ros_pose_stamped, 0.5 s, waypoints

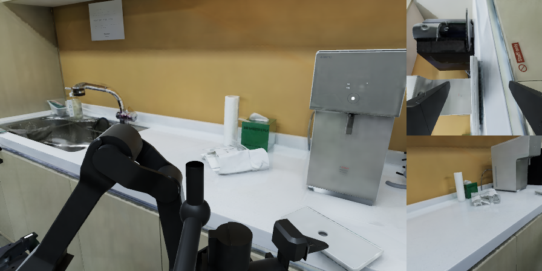R 313 -391 12, 75 -66 -4, -3 4 -100, 86. Camera -128 -426 381, 81 51 -29, 54 -84 0
pose: {position: {x: 0.3125, y: -0.3909, z: 0.0117}, orientation: {x: -0.295, y: 0.659, z: -0.628, w: 0.289}}
gripper: {position: 0.0858}

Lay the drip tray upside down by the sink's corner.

pose: {position: {x: 0.3301, y: -0.4058, z: 0.0141}, orientation: {x: -0.295, y: 0.659, z: -0.628, w: 0.289}}
gripper: {position: 0.0794}
